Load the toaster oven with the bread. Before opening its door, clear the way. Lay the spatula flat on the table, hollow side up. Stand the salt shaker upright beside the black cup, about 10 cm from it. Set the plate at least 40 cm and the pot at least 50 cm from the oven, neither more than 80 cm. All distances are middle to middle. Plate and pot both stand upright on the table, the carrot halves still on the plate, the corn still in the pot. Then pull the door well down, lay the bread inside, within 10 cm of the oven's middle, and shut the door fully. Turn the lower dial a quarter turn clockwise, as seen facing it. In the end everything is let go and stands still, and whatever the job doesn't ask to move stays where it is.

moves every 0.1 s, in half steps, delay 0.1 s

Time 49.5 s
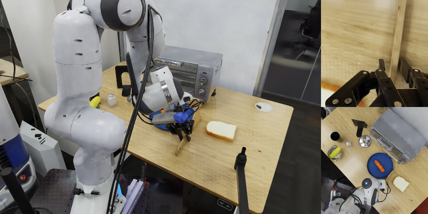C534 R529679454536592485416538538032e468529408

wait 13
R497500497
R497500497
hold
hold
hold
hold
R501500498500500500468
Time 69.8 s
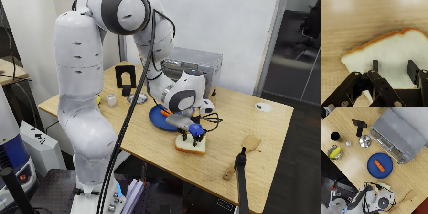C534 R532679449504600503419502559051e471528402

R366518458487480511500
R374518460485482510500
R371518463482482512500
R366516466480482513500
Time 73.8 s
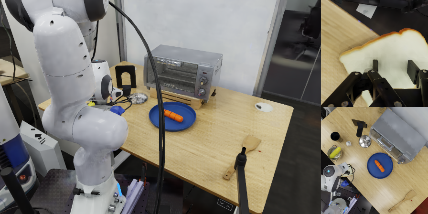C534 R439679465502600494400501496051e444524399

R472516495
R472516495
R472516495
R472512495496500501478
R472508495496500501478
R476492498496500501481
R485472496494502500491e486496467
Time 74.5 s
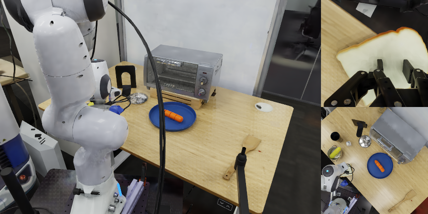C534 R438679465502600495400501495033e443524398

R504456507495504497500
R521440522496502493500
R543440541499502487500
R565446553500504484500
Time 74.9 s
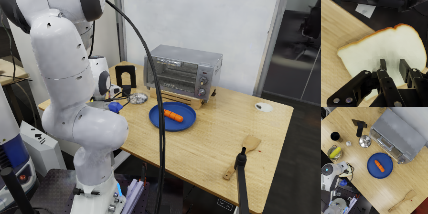C534 R438674468502600494400502497028e442523395

R571458550500504484500
R577470552499506481500
R578478556499506481500
R577482560497508481500
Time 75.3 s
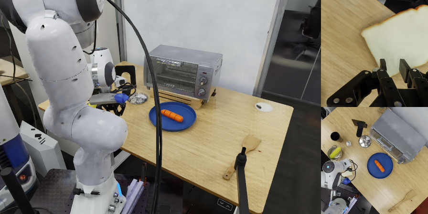C534 R447669475509600497400509498028e443523394

R578488563497508481500
R577490566497508481500
R577492566499508481500
R579492569499508481500
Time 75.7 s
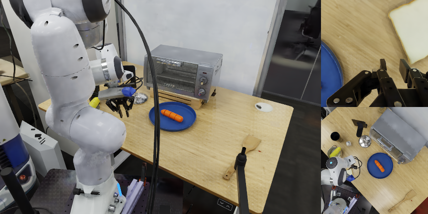C534 R460667485519598498402519500028e447524400

R579492567499508481500
R577490562498508483500
R561492550498508485500
R555494544497508487500
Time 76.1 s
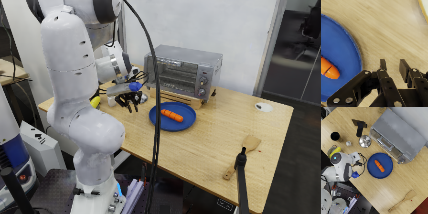C534 R468666492525597499403525502028e451525406

R548494538497506487500
R545492535499506487500
R544492530499506487500
R539492525499506489500
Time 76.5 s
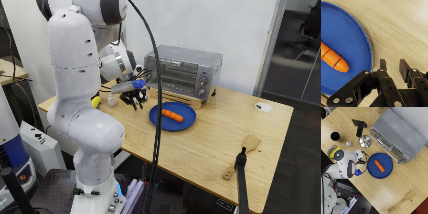C534 R473666497528596499404528504028e454527410

R536492522499506489500
R531492517498504491500
R529492514498504491500
R531492515499504489500
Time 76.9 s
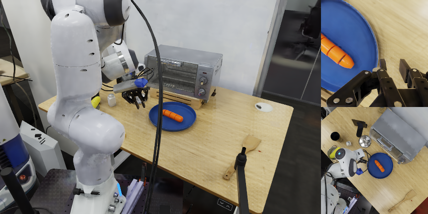C534 R476666500529596500405529505028e456527411

R533490517499504489500
R529492514499504489500
R526492511498504491500
R523492508498504493500
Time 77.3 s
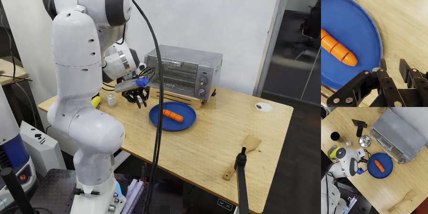C534 R478666501531595500405531505028e457528412

R519492505498504493500
R519492505498504493500
R517492505496504493500
R515494506498504493500
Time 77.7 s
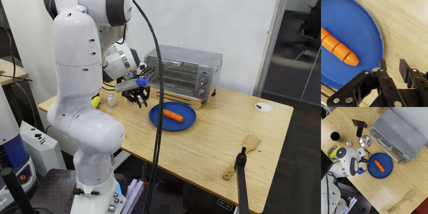C534 R479665502532595499405532506028e457528413

R509496505
R503500503
hold
hold
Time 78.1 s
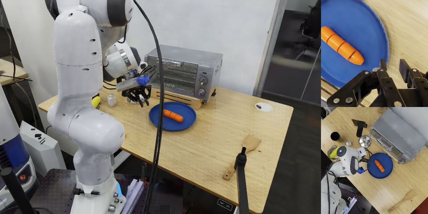C534 R481665502534594498406534507028e457528413

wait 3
R501506498
R502512499
R509530498
R515546498
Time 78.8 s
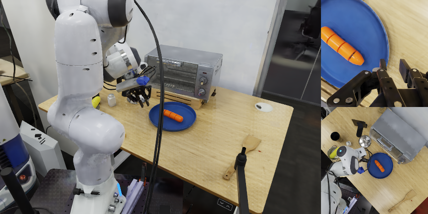C534 R481665502535594498407535507028e458529414

R515542500
R514546504
R512542507
R510540509505498505500
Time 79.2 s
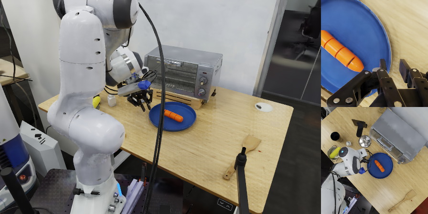C534 R483671501536593496407536506028e461531417

R510536509505498505500
R506528508
R504524507
R504520507
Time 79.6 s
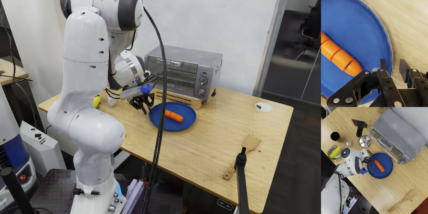C534 R484676501535594497407535506028e463532420

R504520507
R505520505
R505520505
R503518505
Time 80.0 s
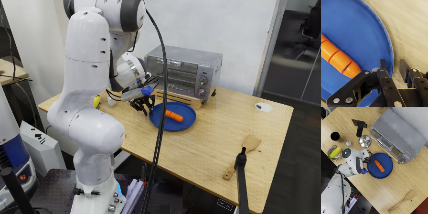C534 R485678501535594497407535506028e465534422

R500512506
R498508508
R498504508
R498504506
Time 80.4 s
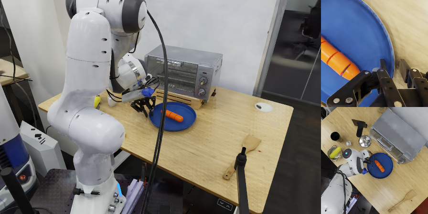C534 R486679501535594497407535506028e465534423

R498504506
R499504504
hold
hold
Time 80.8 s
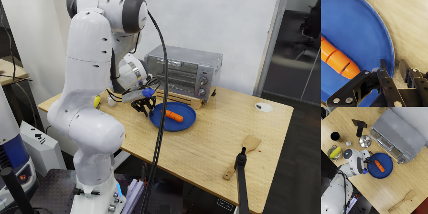C534 R486680502534594498406534507028e466534423

hold
hold
hold
hold
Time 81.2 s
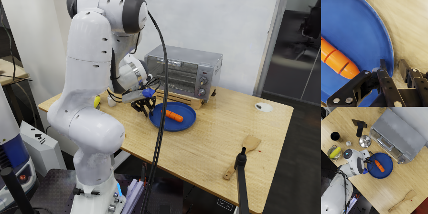C534 R486680502534594499406534506028e466535423

hold
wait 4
R501498498500500500472
R501498498500500500472
R501498498500500500476
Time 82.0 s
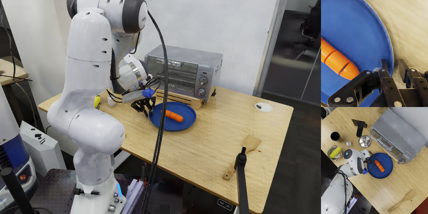C534 R486680502534594498406534506019e466535423

R501498498500500500486
R500498500500500500494
R500498500500500500494
R500498500500500500494
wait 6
R500494500
R500488500
R502476494
R503462488500502500494
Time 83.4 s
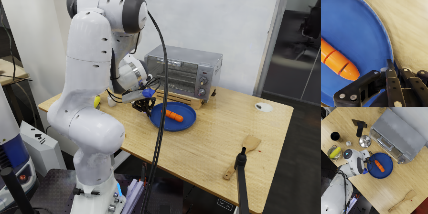C534 R486680502534594499406534506006e465534423

R513456468499504498494
R520452449499508498494
R528462425499512498494
R535472408498514499494
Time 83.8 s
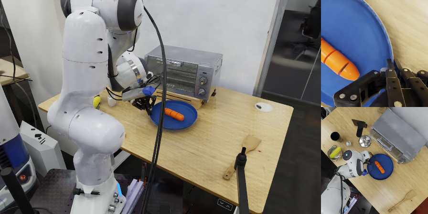C534 R487675499534594498406534509006e463532418

R530480419498512499494
R533486418500512500494
R533488418500512500494
R527490429500510500494
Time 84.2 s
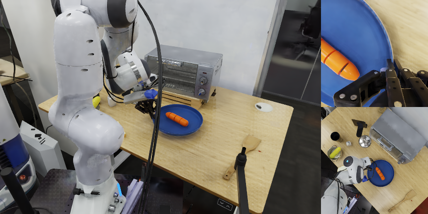C534 R492673487534594495407534515006e460528411

R529490423500512500494
R530488419502512501494
R527488431502510501494
R530488425502512499494
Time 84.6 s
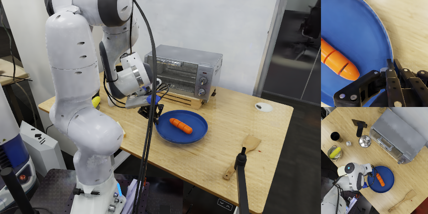C534 R496673475533594493408534521006e458526406

R532488420501512498494
R529488431501510498494
R531492432501510498494
R529494439501508498494
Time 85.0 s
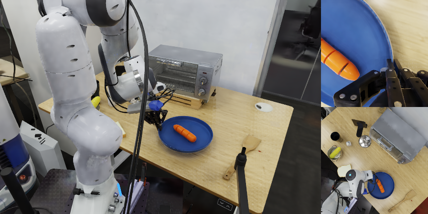C534 R500673463532594490410534527006e455524400

R527498445501508498494
R523496461
R520504470
R518508478501502498494
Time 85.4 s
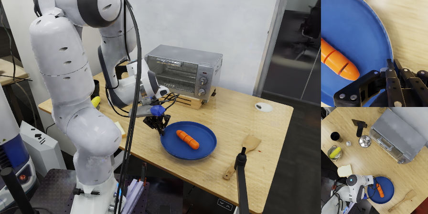C534 R503674456532594489411534531006e454524397

R516512479
R514512485
R511516490
R509518498
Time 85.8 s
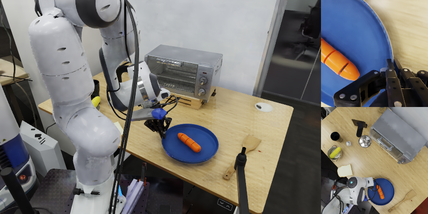C534 R504675453532594489411534531006e455524396

R508524500
R507522504
R509520505
R511518507
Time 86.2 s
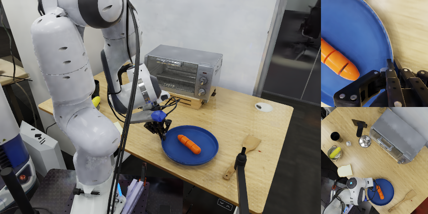C534 R504677452532594489411534531006e456524398

R512514509
R514510510
R514508510
R514506510
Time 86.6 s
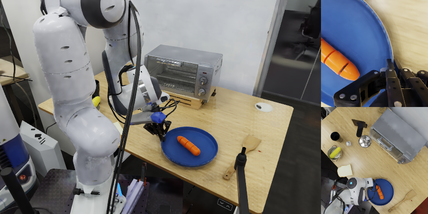C534 R503678452532594489411534531006e457524398

R514506510
R512506509
R506506508
R503504505
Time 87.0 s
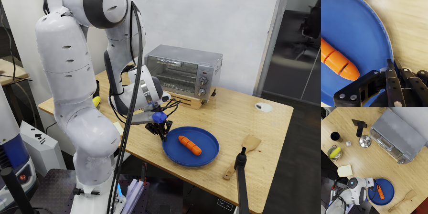C534 R505678453532594489411534532006e459525399

hold
hold
hold
hold
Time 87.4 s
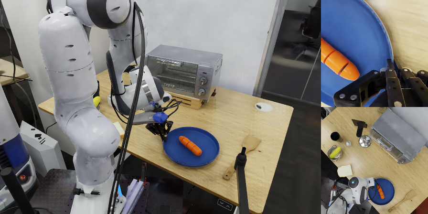C534 R505679454532594489411534531006e460525400

hold
hold
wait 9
R499500498
hold
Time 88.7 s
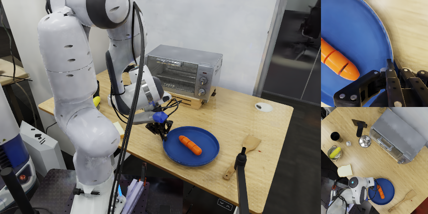C534 R505678454532594489411534532006e459525400

hold
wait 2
R500500500500500500516
R500500500500500500516
R500500500500500500515
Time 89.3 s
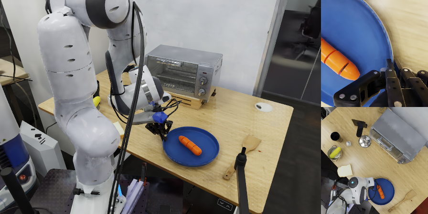C534 R505678454532594489411534532017e459525400

R499502498500500500505
R499504498
R497504497
R499504498
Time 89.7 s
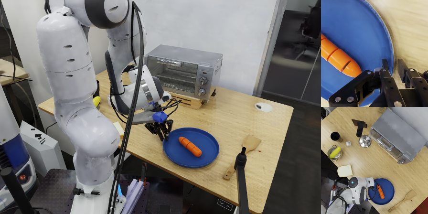C534 R505678453533594489412534532022e459525400

hold
hold
hold
hold
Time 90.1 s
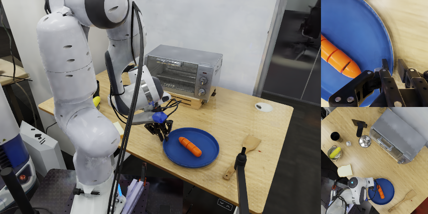C534 R505678453533594489412534532022e458525399

R498498501
R497492503
R490474506
R485456510
R481432524496490499500
R479414534492482498500
R478402552488470499500
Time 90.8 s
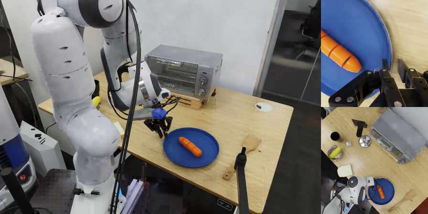C534 R504674456532594489411534531022e455524397

R480398567486460498500
R485398581484452500500
R486402590481450501500
R487406594479448503500
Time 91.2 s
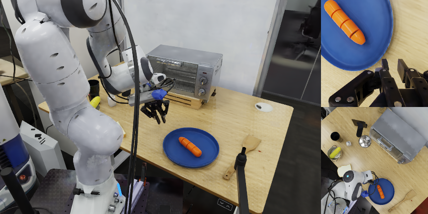C534 R502658467537592490408538508022e447523390

R487408596478448504500
R484410597478448504500
R484412599478448506500
R481416601478448506500
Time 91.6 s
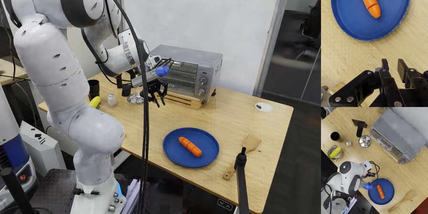C534 R501645478540591491409539484022e445523389

R481418603476448506500
R482422605475448508500
R482424607475448508500
R481426609475448510500
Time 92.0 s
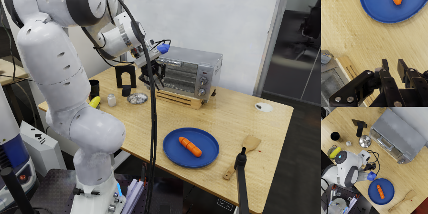C534 R500631491544590493417537458022e446523390

R481426609475448510500
R483432609475448510500
R486436612475450508500
R497454611477456508500
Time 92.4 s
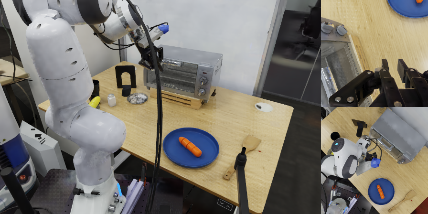C534 R499618505546589496432532434022e448523396

R507470612479460509500
R511488592483470508500
R519500590484474506500
R522508587486478505500
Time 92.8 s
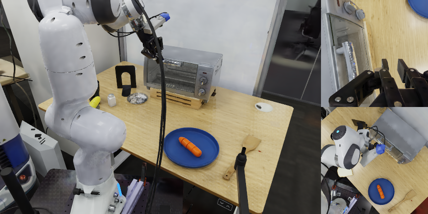C534 R500611519545589497445525420022e453526405

R523508583486478505500
R515508566489484503500
R513508559491486504500
R511506553491488504500
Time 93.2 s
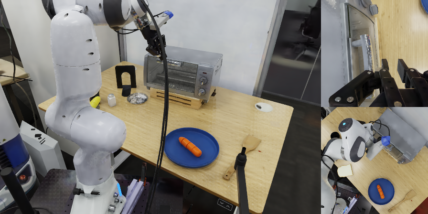C534 R504612526545589497451523416022e456528412

R507504550493488504500
R506504545493488504500
R504506540493488504500
R503506536493490502500
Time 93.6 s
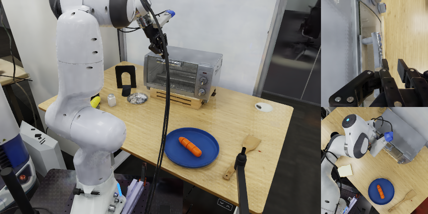C534 R506612531545589498454521414022e458530416

R503508534493490502500
R503508534493490502500
R501508533493492504500
R499506529493492504500
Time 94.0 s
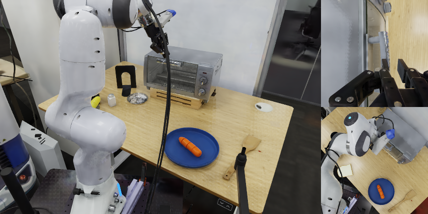C534 R507612534545589498456521412022e460531419

R496506524495494503500
R495506519495494503500
R494506515495496503500
R494506515495496503500
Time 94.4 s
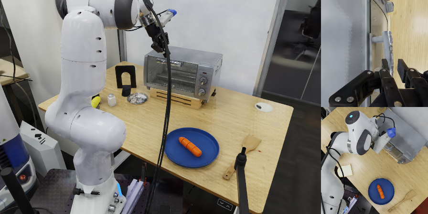C534 R508612535545589498457520412022e460532421

R492506514495496503500
R494508513495496503500
R495506509
R501504504
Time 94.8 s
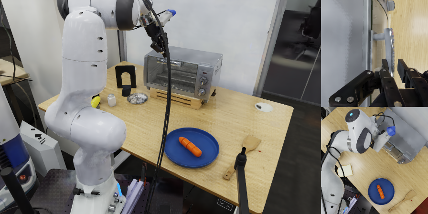C534 R507612537545589497458518411022e461533422

hold
hold
R499498498
R497498497
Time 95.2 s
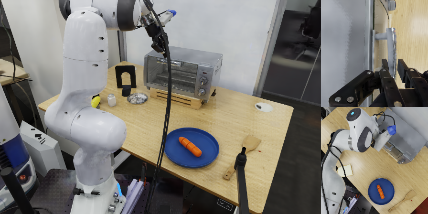C534 R508613537545589497459517411022e461533423

R495500497
R497500497
R497500495
R499498496
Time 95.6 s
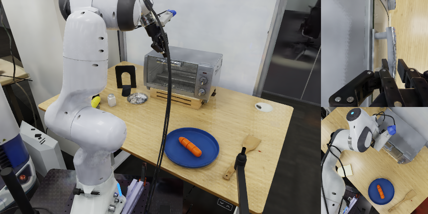C534 R507613538544590497459517411022e461533423

R499498496
R499498496
R499498496
R499498496
R499498496
R499498496
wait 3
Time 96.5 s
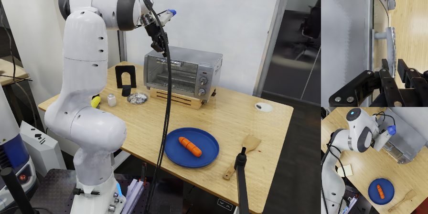C534 R507612537544590497458517411022e461533423

hold
hold
hold
hold
